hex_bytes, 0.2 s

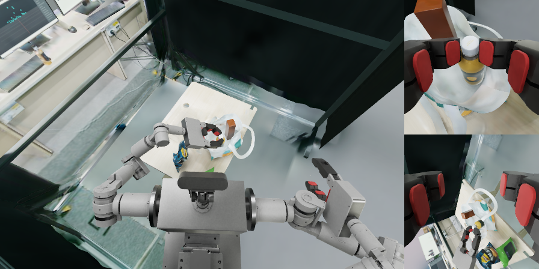R 511 936 291, 5 63 77, -6 77 -63, 106. L 107 1191 609, 75 64 19, 15 11 -98, 15. Camera 1346, -1 88 47, 100 1 0

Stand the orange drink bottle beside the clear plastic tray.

8008008008008008000007D080780A7F77EE802FB0
